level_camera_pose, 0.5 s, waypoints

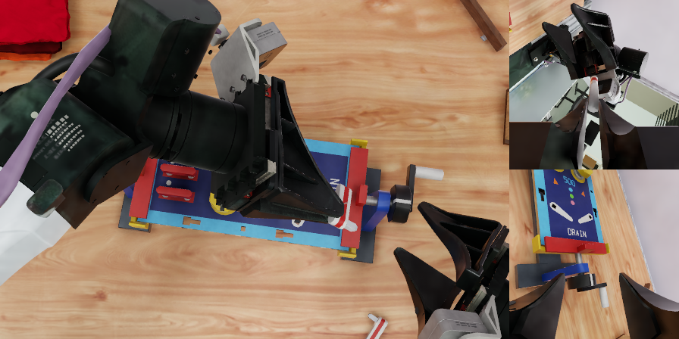R 165 579 70, -79 24 56, 25 -71 66, 59. L 57 462 88, 87 48 -10, 49 -86 16, 12. Camera 755, 0 97 24, 100 0 0
R541645268421524556525429566059 L514616272587548490549414516012

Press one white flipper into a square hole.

R546656272437551559510430570064 L513628274563578503578438488000
